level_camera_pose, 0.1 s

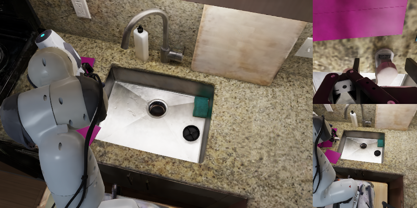R -299 1008 604, 28 96 -4, 18 -1 98, 71. Camera 1023, 0 89 46, 100 0 0
R425752401528596496518499598071

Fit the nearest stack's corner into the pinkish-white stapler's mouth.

R430750400533594495516500599070
